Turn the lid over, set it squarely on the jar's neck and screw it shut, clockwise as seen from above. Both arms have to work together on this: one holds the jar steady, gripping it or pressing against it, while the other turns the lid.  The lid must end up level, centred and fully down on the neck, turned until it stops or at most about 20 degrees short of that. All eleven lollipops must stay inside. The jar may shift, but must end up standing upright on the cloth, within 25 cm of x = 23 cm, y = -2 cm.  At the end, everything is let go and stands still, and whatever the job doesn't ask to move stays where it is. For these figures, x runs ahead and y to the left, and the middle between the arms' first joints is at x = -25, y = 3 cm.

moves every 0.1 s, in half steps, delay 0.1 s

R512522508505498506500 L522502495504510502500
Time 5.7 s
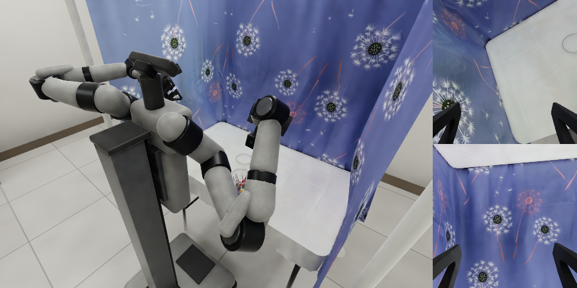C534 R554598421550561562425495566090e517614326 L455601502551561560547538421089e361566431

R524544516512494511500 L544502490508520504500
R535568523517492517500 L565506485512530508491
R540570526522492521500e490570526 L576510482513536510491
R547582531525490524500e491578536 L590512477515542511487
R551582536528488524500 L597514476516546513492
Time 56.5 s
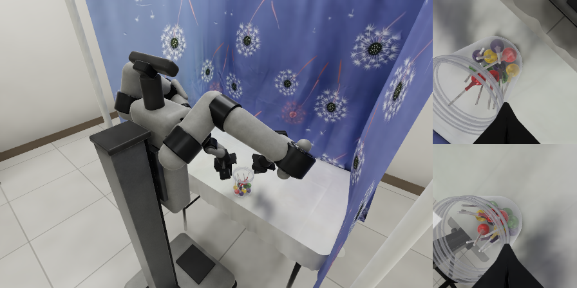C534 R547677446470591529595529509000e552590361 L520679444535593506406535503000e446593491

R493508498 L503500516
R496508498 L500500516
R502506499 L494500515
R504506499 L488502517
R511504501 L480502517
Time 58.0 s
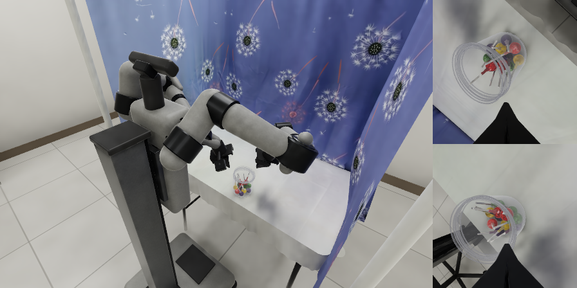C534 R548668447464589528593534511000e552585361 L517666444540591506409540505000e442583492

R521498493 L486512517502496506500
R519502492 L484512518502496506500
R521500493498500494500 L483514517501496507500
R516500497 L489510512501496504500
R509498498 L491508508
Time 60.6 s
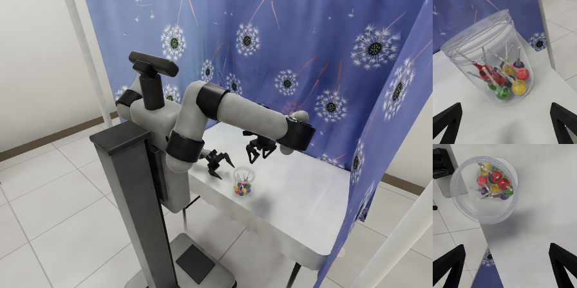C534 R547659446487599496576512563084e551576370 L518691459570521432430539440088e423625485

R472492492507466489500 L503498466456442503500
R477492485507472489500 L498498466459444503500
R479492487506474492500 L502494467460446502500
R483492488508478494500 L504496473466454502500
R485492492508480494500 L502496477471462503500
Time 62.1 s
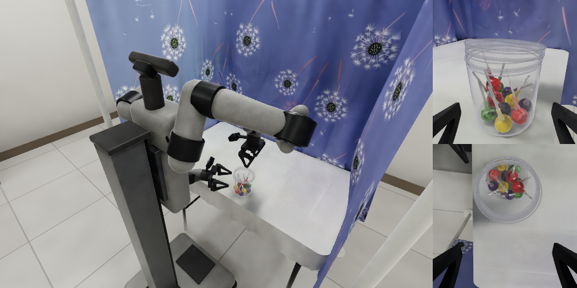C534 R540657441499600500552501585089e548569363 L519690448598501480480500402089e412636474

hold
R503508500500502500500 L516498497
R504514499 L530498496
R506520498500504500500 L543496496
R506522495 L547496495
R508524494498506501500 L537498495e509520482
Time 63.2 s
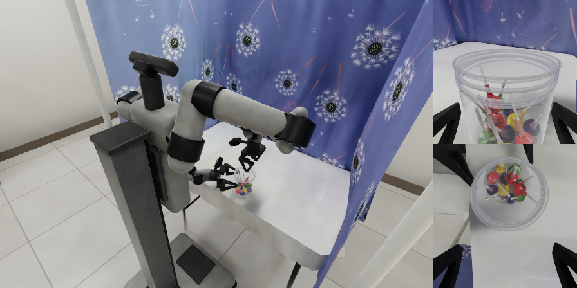C534 R541664441499600501555499584089e549572365 L530688447598501481481500402090e416641470

R508526494498508501500 L509504495
R508524494498508501500 L507504496e494512487
R506524495498506501500 L507506496498502501491e492512484
R509520498499506498500 L503508495497502503491
R507520499499506498500 L501506492498504501489
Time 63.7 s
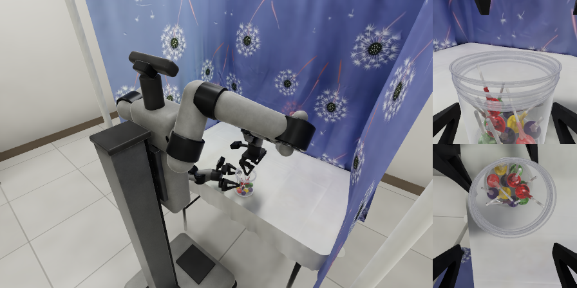C534 R542668441499600501557499582089e550574366 L532688447598500481481501402090e416642469

R504522499498506501500 L501506492498504501489
R505516496498506501500 L501506492498502501490
R506508498 L501506492
R506502501 L499506493
R506502501 L499506493
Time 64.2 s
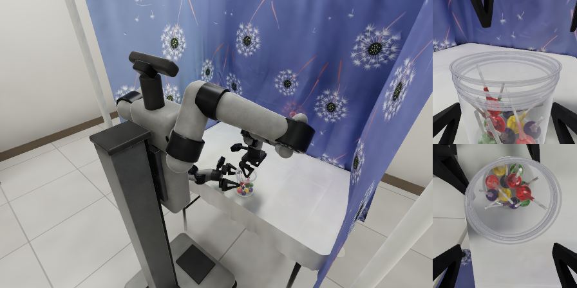C534 R542671441499600501559500581089e550576367 L532688447598500481481500402089e416642468

R506502501 L499504496
R506502501 L499504498
R503504497 L499504498
L499504498
L499504498
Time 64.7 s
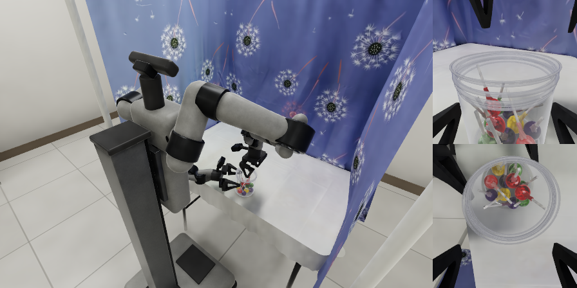C534 R542672441499600501560500580089e550577367 L532688447598500481481500402089e416643468

L499504498
L499504498
L499504498
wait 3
R501512502
R500524500
R492524506500500500476
R484518516500498500476
R482510522500498500467
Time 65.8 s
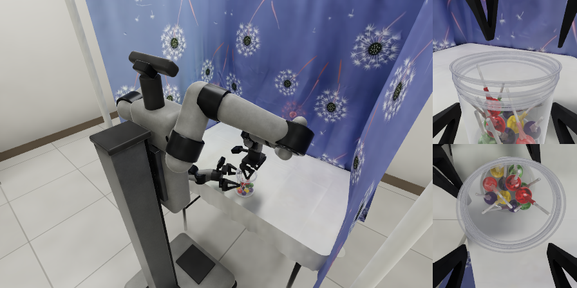C534 R542675441499600501561500579070e551579369 L532688447598500481481500402089e416643468

R485508520500498500482
R492510512500498500491
R498514504
R503512500
R501510502
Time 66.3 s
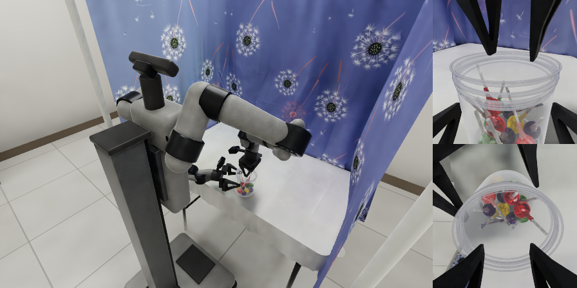C534 R540678444498600500561501580044e552583373 L532688447598500481481500402089e416643468

R497508503
R494506505
R491506505
R489506506
R488504507
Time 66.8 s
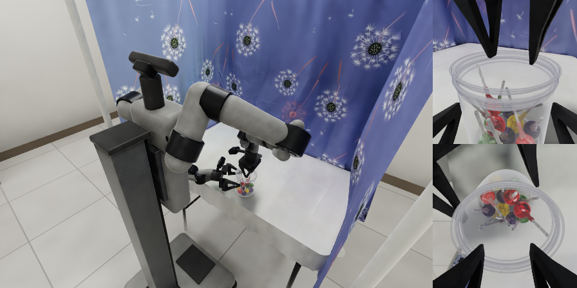C534 R540679444499600500561501579044e552584373 L532688447598500481481500402089e416643468

R485502507
R488494505
R490486503
R503484495503498500513
R514486486501498502513
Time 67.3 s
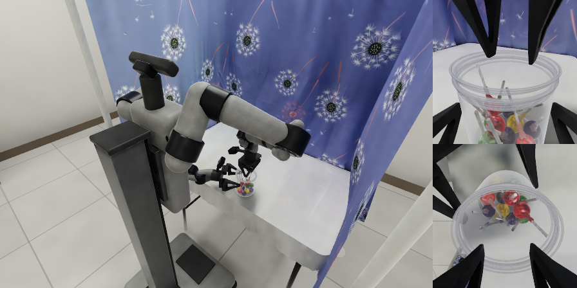C534 R539678445499600500561501579047e552583373 L532688447598500481481500402089e416643468

R534490475500500500525
R540494470500500500518
R540496470499500498525
R540496470499500498516
R526496481499500498509
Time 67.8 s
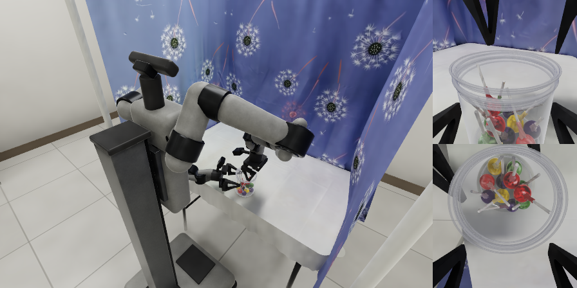C534 R545677440499600501561500580084e551580368 L532688447598500481481500402089e416643468

R512496490
R505496496
R503496497
R503496497
R503496497
R503496497
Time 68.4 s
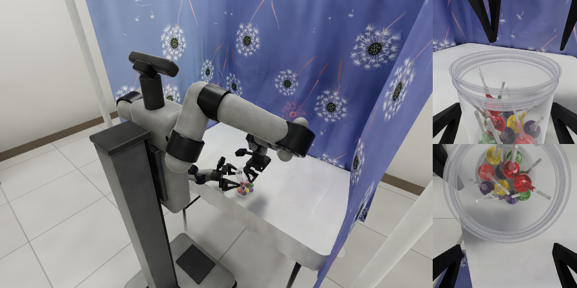C534 R547677438499600501561500579089e550578366 L532688447598500481481500402089e416643468

hold
hold
hold
hold
R496516501
R496530501
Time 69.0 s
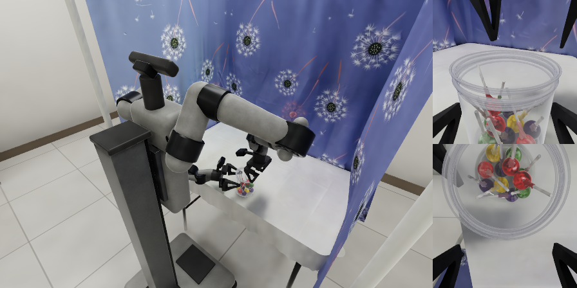C534 R548677438500600501561500579089e550578366 L532688447598500481481500402089e416643468

R491526508
R480516517
R481506518503498500496
R487504513
R492504506500500500495
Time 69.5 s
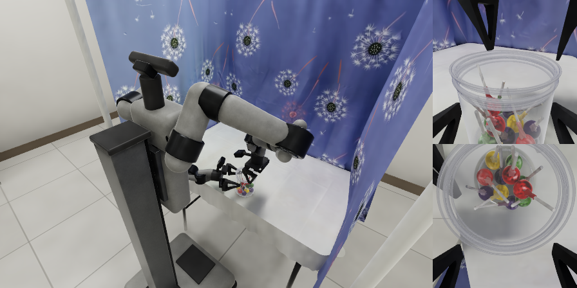C534 R546680440499600500560500580087e551581368 L532688447598500481481500402089e416643468

R495504507500500500495
R498502507500492500495
R501502507500486500495
R503504510500474500495
R504504515502468499500
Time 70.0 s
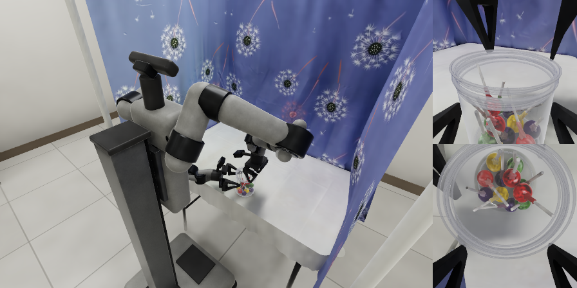C534 R546680441499600500555501584078e551581369 L532688447598500481481500402088e416643468

R503502519503460500500
R499504521501454502500
R498504523500448500500
R495506522500448500500e504512505
R493506519501454502500e503516503
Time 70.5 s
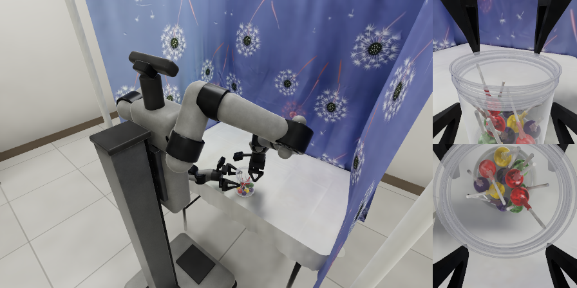C534 R548680444500600500519500598076e551579370 L532688447598500481481500402088e416643468

R492510515501462502500
R488510507500472503500
R491508508500482503500
R497506505500490503513
R503506503500496503513
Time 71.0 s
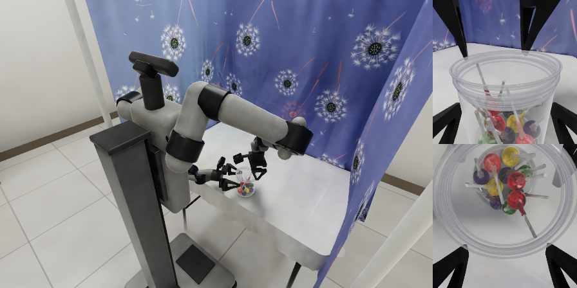C534 R548681447500600501493499600078e551580371 L532688447598500481481500402088e416643468

R513504503501500502509
R515504503
R507504502
R500506500
R496504501
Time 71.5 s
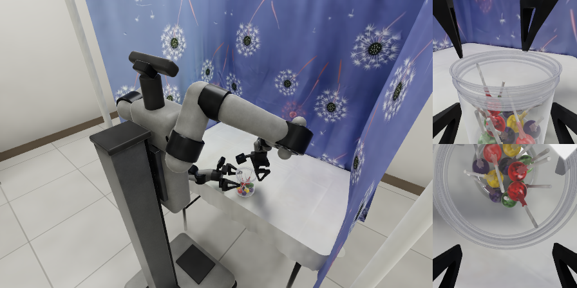C534 R551681447500600501492499600089e551581371 L532688447598500481481500402088e416643468

R496506501
R496504501
R496504501
R496504501
R496502501
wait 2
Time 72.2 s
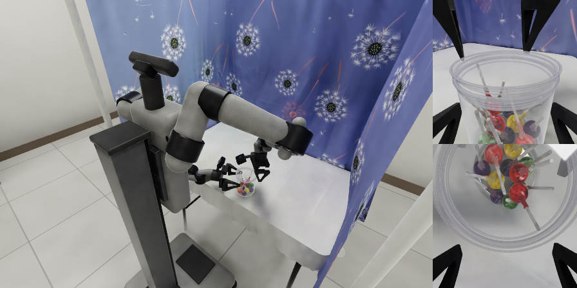C534 R551682447500600500492500600089e551581371 L532688447598500481481500402088e416643468

hold
R501494492500520500500
R503488479500542500500
R497492468500558500500
R493500457497566500500
R482504463498562501500
R477504472498554501500e500520484
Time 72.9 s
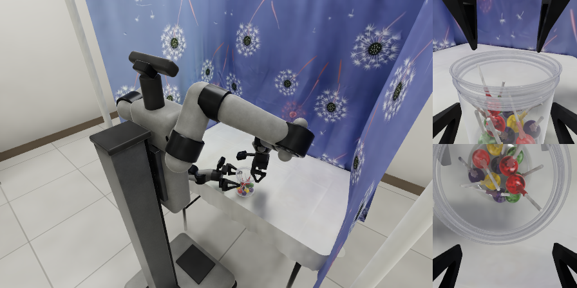C534 R551680443500600502535499594089e551580368 L532688447598500481481500402088e416643468

R475502489498530501500e502524493
R475502505498510501500
R482500507
R485498510
R489498506500498500495
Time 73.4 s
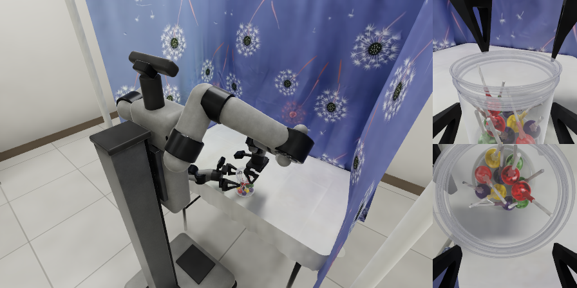C534 R547681441500600500553500585089e551583367 L532688447598500481481500402088e416643468

R493500501500498500495
R498498501500492500495
R499498506500484500495
R503498510500474500495
R503498513500466500495
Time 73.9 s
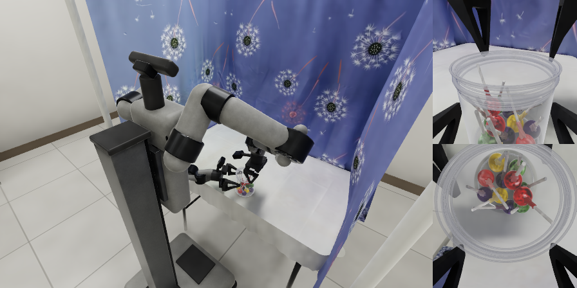C534 R546681442499600500547501588083e551584367 L532688447598500481481500402088e416643468

R501500517502458499495
R501500520502452499495
R495502522500446500500
R494500524500444500500
R491500520500452503500e504514507
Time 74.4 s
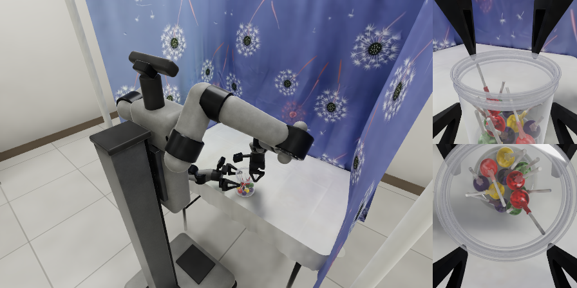C534 R548682445500600501510499599078e551582368 L532688447598500481481500402088e416643468

R492502515498458501500e504518505
R489504509500470500500
R488506505498480501500
R497502503498490501511
R501502504498496501511
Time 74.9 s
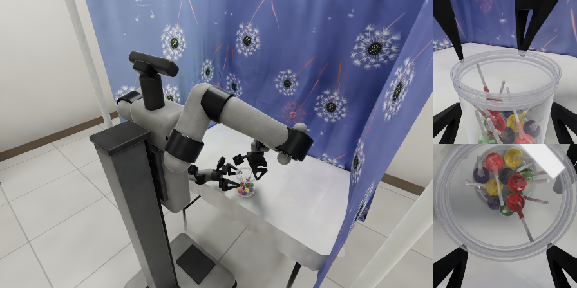C534 R548682448500600501483499599079e552584370 L532688447598500481481500402088e416643468

R513500503500498500508
R521500501
R516502497
R507502496
hold
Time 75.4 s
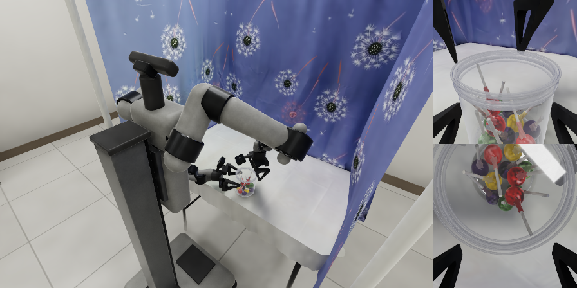C534 R550682449500600501481499598089e552584370 L532688447598500481481500402088e416643468

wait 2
R492498496
R483496496
R479496497
R479498494
R492500494497500500495
R493502495497500500495
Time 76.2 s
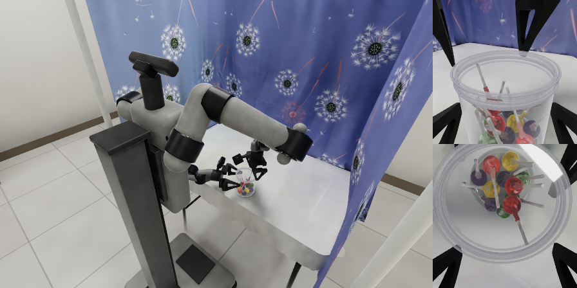C534 R547682449499600501481499598088e552585370 L532688447598500481481500402088e416643468

R495502494500504500495
R496502493500510500495
R494502489500518500495
R490504488498526501495
R486504486500536503500
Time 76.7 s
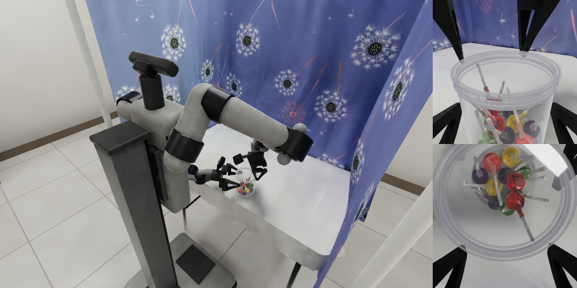C534 R548682448501600501492499600079e552584369 L532688447598500481481500402088e416643468

R483504483500542503500
R478506479501546504500
R476506481501548504500e499520483
R472506482501550504500e499526486
R468506483499552506500
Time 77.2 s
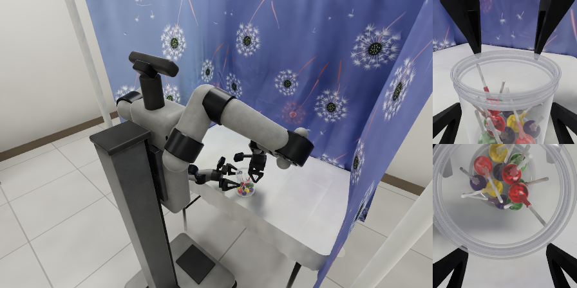C534 R549682443502600500534499594077e551586366 L532688447598500481481500402088e416643468

R467504488501548504500
R473500496503544503500
R474498500504538502500
R474498503504532502500
R473498505503526503500
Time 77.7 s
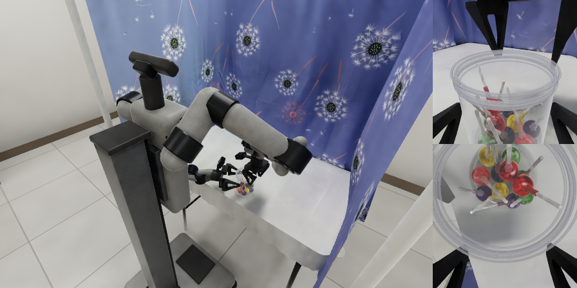C534 R546683438501600499570500571077e551591365 L532688447598500481481500402088e416643468

R472498507504522505500
R471498511504518505500
R473496512504516502500
R475496513505512503500
R474494516507510505500
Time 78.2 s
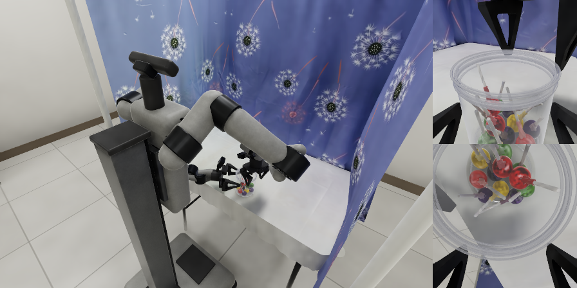C534 R545683436502600498584500554077e551597366 L532688447598500481481500402088e416643468

R480494514505504503506e502500509
R485492513505500503506e502488509
R495490507504496502511
R515490493502498499508
R525488490502484499505
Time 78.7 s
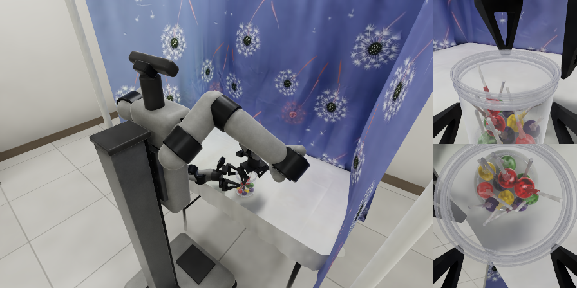C534 R543682438499600501586501551087e551596366 L532688447598500481481500402088e416643468

R531484487499472498500
R533488499497458497500
R533492509499452496500
R524498516499440498500
R524498519499436498500
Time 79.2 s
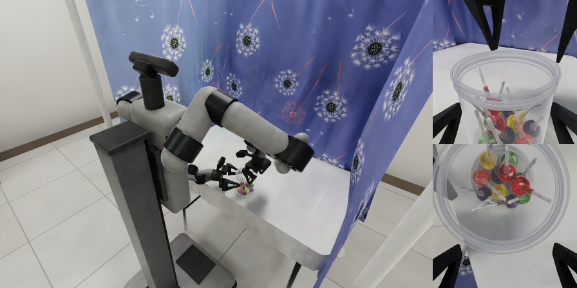C534 R547680440498600502563500577089e551587364 L532688447598500481481500402088e416643468

R523500522497434497500
R515500524497432497500
R506502529499430498500
R501500536499430498500
R502498537499430498500
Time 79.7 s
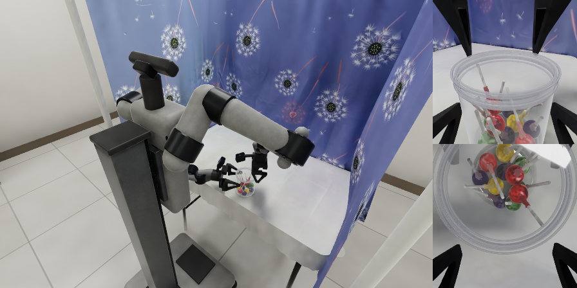C534 R550682446498600501507499600089e552585367 L532688447598500481481500402088e416643468

R501494538500430497500
R496496529500436497500e505526525
R494500524500442497500e505530522
R495506509499468498500
R495512494497490500500
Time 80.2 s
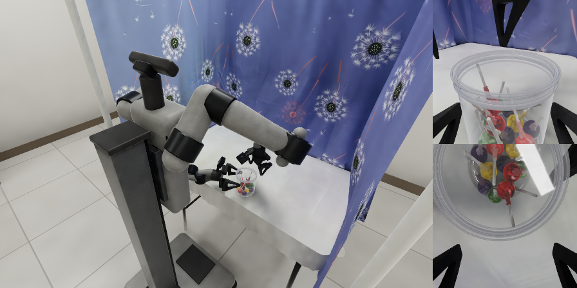C534 R550680454499600502454498589089e553589373 L532688447598500481481500402088e416643468

R502504496
R503502497
R503502497
R503502497
hold
R494504492
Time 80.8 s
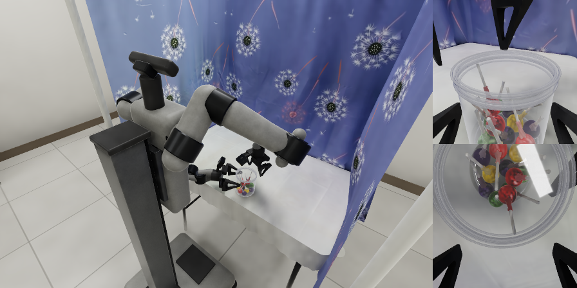C534 R549681454499600502452498587089e553590373 L532688447598500481481500402088e416643468

R483508486
R479506487
R480502488
R488500492500502500495
R491498495500500500495
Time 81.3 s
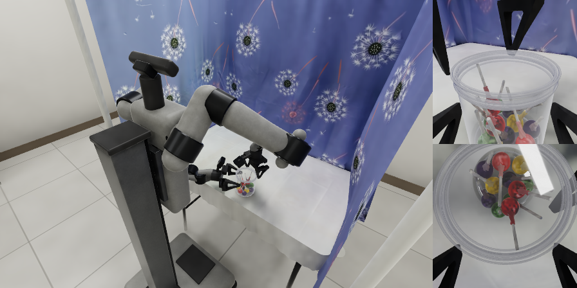C534 R546682451500600501452499587088e553590372 L532688447598500481481500402088e416643468

R495500497500500500494
R493500498500500500494
R495502497500508500495
R495502494500514503494
R494502489500520503494
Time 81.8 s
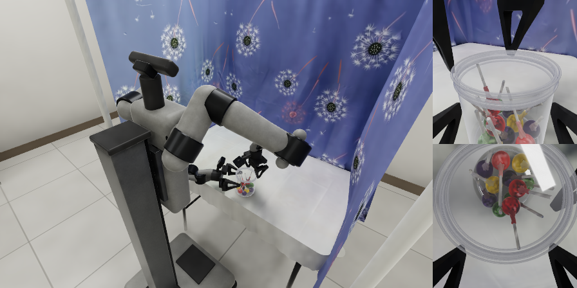C534 R547682451501600501455499589080e553589371 L532688447598500481481500402088e416643468

R491502486500526503500
R487504485498532504500
R486504483498536504500
R483504480498540504500
R479504478499542506500e497512474
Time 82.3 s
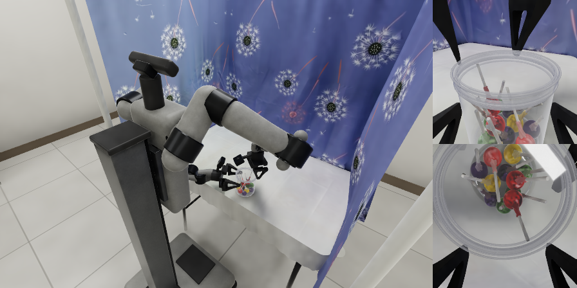C534 R549682449502600501482499598075e552589368 L532688447598500481481500402088e416643468

R481504480499544506500e495516475
R479504481499546506500
R476502484499546506500
R474502485499544506500
R473502489502542506500
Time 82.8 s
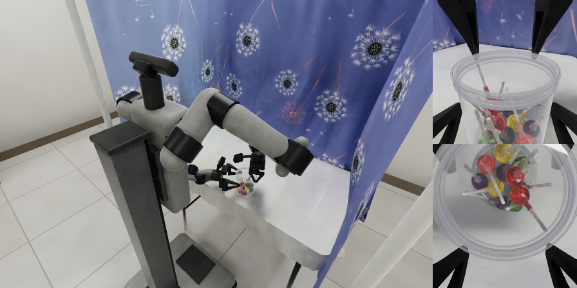C534 R549682444502600500524500597075e551590364 L532688447598500481481500402088e416643468

R474500490504544505500
R472500495504544505500
R472500497504540505500
R474498500503536503500
R476498502503532503500
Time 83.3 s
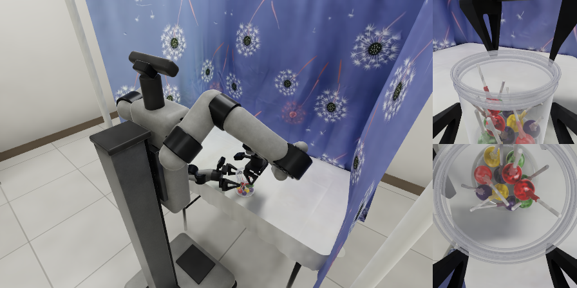C534 R547683439502600499561500580076e551593363 L532688447598500481481500402088e416643468

R478496508504524505500
R482494510504518505500
R485488513504508502500
R487484516
R490486516
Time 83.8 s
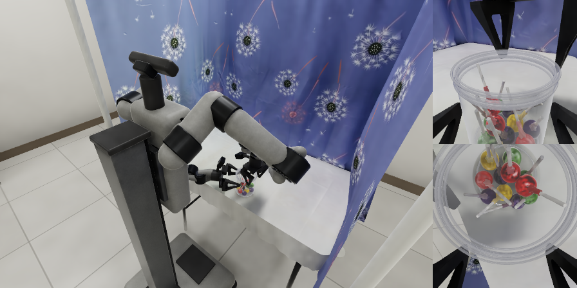C534 R545683438500600498574501567076e551597364 L532688447598500481481500402088e416643468

R487488513e502490506
R487490513e502490506
R490488516
R489492515
R489492515
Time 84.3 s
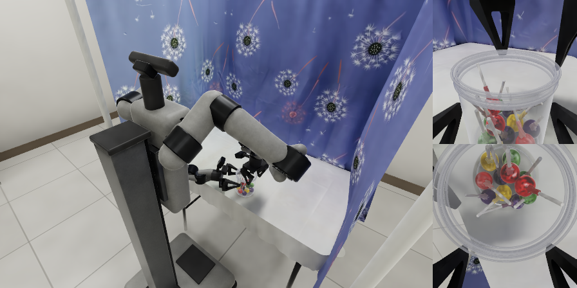C534 R545682438501600499575501567076e551595364 L532688447598500481481500402088e416643468

R489494515
R490494513
R490494513
R489494512
R492494512
R492494512
R490494510
R489496512
R490496510
R492494512
R489494512
R490494510
R492494509
R498494504504498502514 L497502500501500502509
R503496497504498502514 L494502499
R510486487501500502508 L483500501500500500514
R524480472e499456483 L474498503
